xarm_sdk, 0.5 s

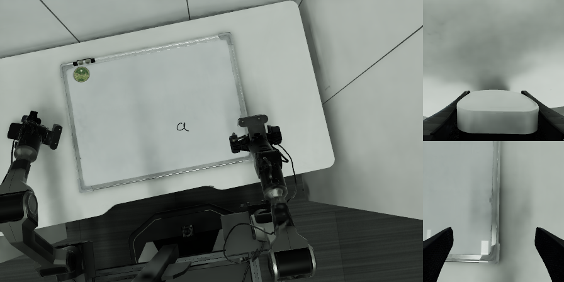R 270 -316 144, 45 1 -89, 3 -100 0, 99. L 412 394 47, 19 46 -87, -93 38 0, 59. Camera 142 -173 1363, 10 -1 -99, -18 -98 0
right.set_servo_cartesian([269.8, -315.9, 143.8, 179.8, -27.0, 1.6])
right.set_gripper_position(840)
left.set_servo_cartesian([411.7, 393.8, 46.8, -180.0, 29.8, -112.2])
left.set_gripper_position(500)

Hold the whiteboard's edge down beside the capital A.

right.set_servo_cartesian([269.9, -315.7, 143.8, 179.8, -26.9, 1.6])
right.set_gripper_position(849)
left.set_servo_cartesian([406.6, 389.1, 23.9, -181.7, 21.7, -112.9])
left.set_gripper_position(464)
